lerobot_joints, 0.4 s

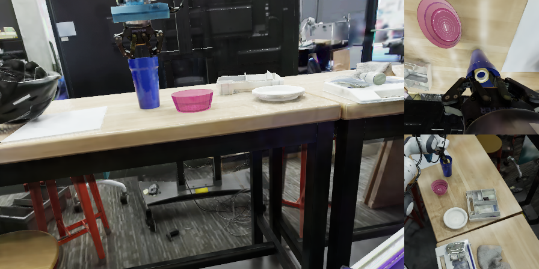R joints 16 34 14 -66 -21 110 50, 720 293 130, 26 -10 -96, 31 95 -2, 45. Camera -78 578 173, 82 -48 -32, -53 -85 -8
{"j1.pos": 16.3, "j2.pos": 34.1, "j3.pos": 13.9, "j4.pos": -66.2, "j5.pos": -21.1, "j6.pos": 109.7, "j7.pos": 50.4, "grip.pos": 51}

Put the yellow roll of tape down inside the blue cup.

{"j1.pos": 17.0, "j2.pos": 23.4, "j3.pos": 14.1, "j4.pos": -84.1, "j5.pos": -23.5, "j6.pos": 119.5, "j7.pos": 56.4, "grip.pos": 6}
